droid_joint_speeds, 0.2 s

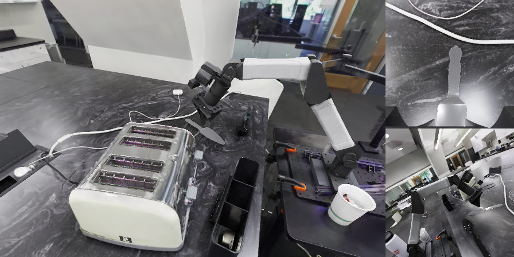R joints -1 131 124 -56 12 23, 517 -24 63, 43 -21 -88, -44 -90 0, 45. Camera 393 621 496, 23 -78 -59, -95 -30 3

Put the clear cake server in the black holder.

[-0.03, 0.16, 0.26, -0.15, 0.06, 0.03, 0.38]
